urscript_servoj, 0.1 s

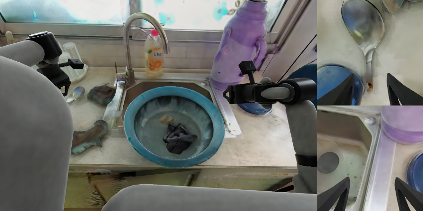R joints 2 29 10 -137 39 78 1, 546 -219 285, 71 20 -68, 26 -97 -2, 60. L joints -44 63 -36 -90 -5 60 -67, 524 460 275, 10 12 -99, -62 -77 -16, 43. Torso joints 550. Base. Camera 65 61 692, 70 1 -72, 5 -100 3
servoj([0.0352, 0.5133, 0.1791, -2.3939, 0.6801, 1.3554, 0.0243]) # right
rq_move(84) # right
servoj([-0.7619, 1.0936, -0.6296, -1.5728, -0.0891, 1.0518, -1.1651]) # left
rq_move(135) # left
set_torso([0.550])
set_base([0.000, 0.000, 0.0000])

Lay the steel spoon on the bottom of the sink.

servoj([0.0327, 0.5133, 0.1792, -2.3939, 0.6862, 1.3567, 0.0287]) # right
rq_move(83) # right
servoj([-0.7653, 1.0936, -0.6337, -1.5728, -0.0851, 1.0518, -1.1651]) # left
rq_move(136) # left
set_torso([0.541])
set_base([0.000, 0.000, 0.0004])
